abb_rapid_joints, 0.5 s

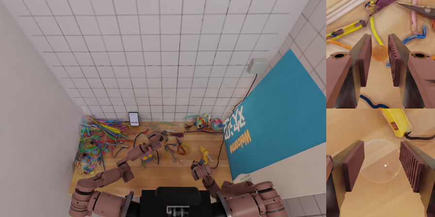R joints -80 116 51 -119 -49 122 56, 295 -203 92, 45 -27 -85, -52 -85 -1, 37. L joints -126 -113 130 -83 -1 92 -20, 495 50 109, 38 -26 -89, -66 -75 -6, 17. Camera -102 39 1364, 57 2 -82, 1 -100 -2
T_ROB_R: MoveAbsJ [-80.0,115.8,51.3,-119.1,-49.0,122.2,55.5], vmax, fine, tool0;
T_ROB_R: g_MoveTo 37.4;
T_ROB_L: MoveAbsJ [-126.5,-112.6,129.8,-83.3,-0.7,91.9,-19.8], vmax, fine, tool0;
T_ROB_L: g_MoveTo 17.0;

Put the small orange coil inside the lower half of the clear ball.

T_ROB_R: g_MoveTo 39.5;
T_ROB_L: MoveAbsJ [-134.9,-118.4,137.3,-76.4,-19.2,97.7,-8.0], vmax, fine, tool0;
T_ROB_L: g_MoveTo 13.2;
